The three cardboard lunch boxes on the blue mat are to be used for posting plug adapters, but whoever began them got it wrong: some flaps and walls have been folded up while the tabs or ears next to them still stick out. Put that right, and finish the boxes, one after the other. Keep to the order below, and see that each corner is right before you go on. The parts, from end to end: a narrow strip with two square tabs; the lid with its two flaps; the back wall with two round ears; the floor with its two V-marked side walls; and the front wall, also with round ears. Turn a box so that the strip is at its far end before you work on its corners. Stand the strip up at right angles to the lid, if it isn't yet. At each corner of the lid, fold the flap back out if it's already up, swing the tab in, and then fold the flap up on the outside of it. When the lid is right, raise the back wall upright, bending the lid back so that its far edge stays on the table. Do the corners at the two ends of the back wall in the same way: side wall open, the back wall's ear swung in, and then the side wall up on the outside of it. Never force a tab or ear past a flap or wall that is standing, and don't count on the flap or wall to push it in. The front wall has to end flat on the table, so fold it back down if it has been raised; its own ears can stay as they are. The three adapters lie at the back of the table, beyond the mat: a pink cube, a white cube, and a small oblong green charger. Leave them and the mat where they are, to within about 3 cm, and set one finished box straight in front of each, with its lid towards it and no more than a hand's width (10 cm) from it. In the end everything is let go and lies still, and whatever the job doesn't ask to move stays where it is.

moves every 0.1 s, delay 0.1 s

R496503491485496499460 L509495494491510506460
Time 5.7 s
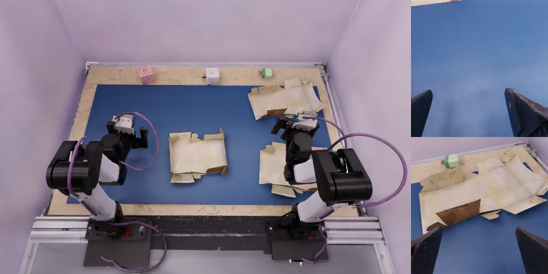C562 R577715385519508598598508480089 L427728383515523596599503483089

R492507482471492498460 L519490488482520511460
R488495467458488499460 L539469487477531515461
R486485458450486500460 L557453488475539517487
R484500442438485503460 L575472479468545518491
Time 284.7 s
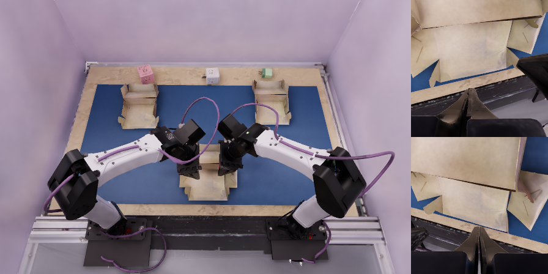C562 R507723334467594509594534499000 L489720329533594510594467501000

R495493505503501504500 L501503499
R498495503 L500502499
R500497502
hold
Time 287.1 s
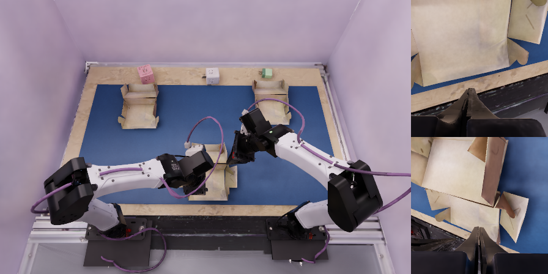C562 R518720345453585524587550494000 L495729318535590525594465496000

R506510513508496508500 L509522515507493496500
R495512508508494507500 L506523512506495497500
R495523503505495505500 L507516511505496497500
R497534498501496503500 L508510511505497496500
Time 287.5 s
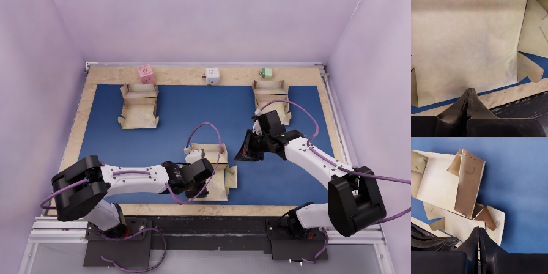C562 R523723349448580530583555495000 L495738319534590529594465499000

R499533496498497501500 L507506511505497497500
R499527496498497501500 L505505510505498498500
R498513500500497501500 L503505508504498499500
R497506501502497502500 L501505507504498500500
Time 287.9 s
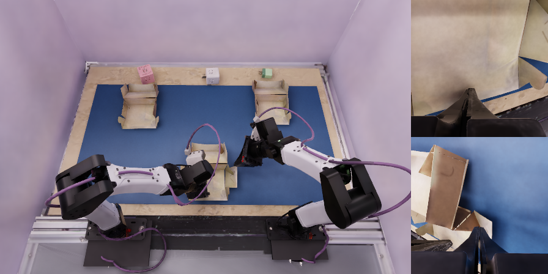C562 R524732347448581527583555494000 L497740320536588530593463499000

R498505500501497502500 L500505507503498500500
R498505499 L499505506503498501500
R499505498 L498505507503497501500
R500506497 L498505506503498501500
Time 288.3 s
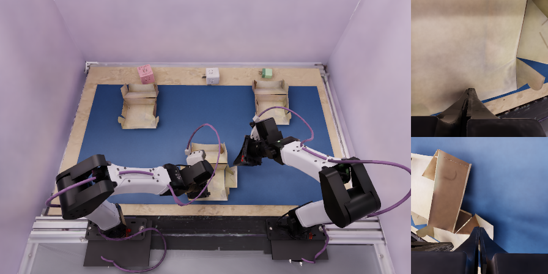C562 R523732348447580529583556496000 L497740320537588530592462499000

R500505497 L498505506503498501500
R500503497 L498505506503498501500
L498505505503498502500
L498505505503498502500
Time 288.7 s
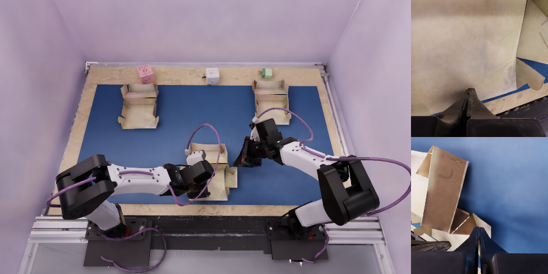C562 R523734347446580527583556497000 L497740320537588530592462499000

L498505506503498502500
R497503494498501498500 L497505507503497502500
R494505489496501496500 L497505507503497502500
R490506484495500495500 L498505506503498502500
R487506482495500495500 L498505506503498502500
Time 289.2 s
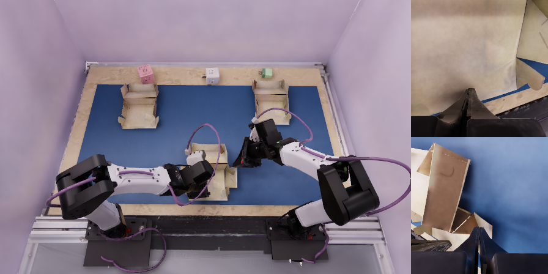C562 R522734346446580526582557498000 L497740320537588530592461499000

R487504485496501496500 L498505506503498502500
R487503489497503497500 L497505506503497502500
R488502491498503497500 L497505507503497502500
R487502492499503497500 L497505507503497502500
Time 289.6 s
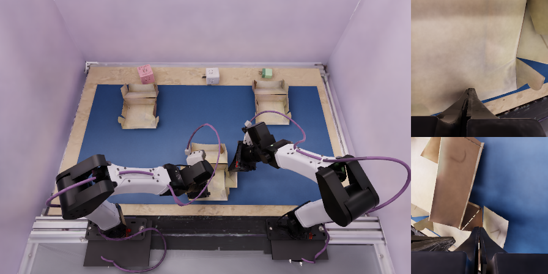C562 R517734342446581523583555499000 L497740320537588530592461499000

R491501495500503497500 L497505507503497502500
R494501499501503498500 L497505506503498502500
R511499509501502501500 L497505506503498502500
R525497518502501503500 L497505506503498502500
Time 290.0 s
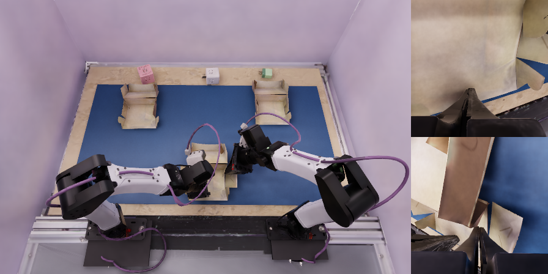C562 R515734340447582522584555499000 L497740320537588530592461499000

R534496529506503502500 L497505506503498502500
R535497535510504499500 L497505506503498502500
R528501521507502496500 L497505506503498502500
R525504512504501494500 L497505506503498502500
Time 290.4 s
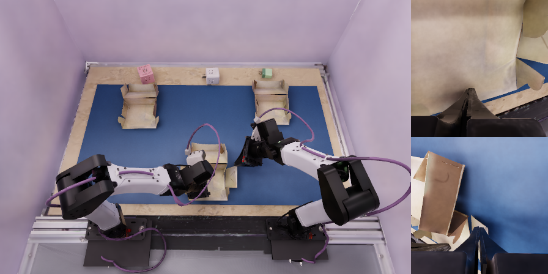C562 R525734349448580529583556496000 L497740320537588530592461499000

R517504504502500495500 L497505506503498502500
R510503500500500496500 L497505506503498502500
R505503497499499497500 L497505506503498502500
R504502497498500497500 L498505506503498502500
